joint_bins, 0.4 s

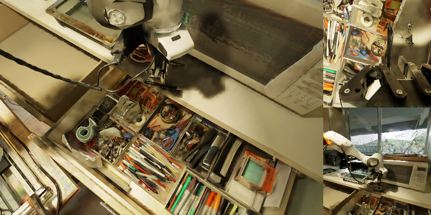R joints -10 26 -22 -100 11 125 28, 574 -323 298, 0 0 -100, 91 43 0, 32. Camera 312 -543 757, 34 29 -89, 64 -77 0

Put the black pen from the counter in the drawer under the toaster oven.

127 134 130 126 131 135 124 92
